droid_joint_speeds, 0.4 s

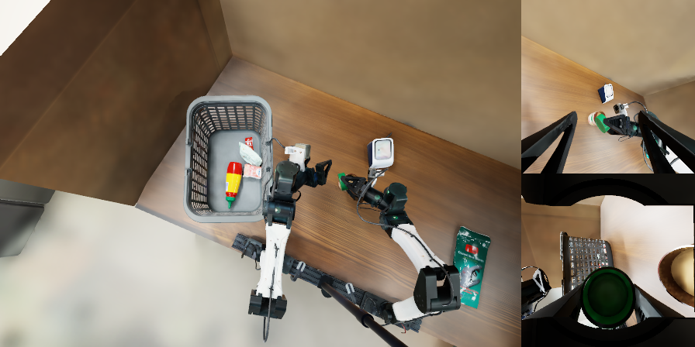R joints 29 113 63 22 -46 66, 375 101 149, 18 93 -32, 0 -33 -95, 68. L joints 16 65 61 -26 37 -28, 354 241 330, 84 -39 -38, -5 -75 66, 82. Camera 92 328 1199, 17 7 -98, 41 -91 0

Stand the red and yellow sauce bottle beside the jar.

[0.12, -0.01, 0.15, -0.39, 0.29, -0.38, 0.73, 0.22, 0.05, 0.34, -0.43, -0.18, -0.45, 0.20]
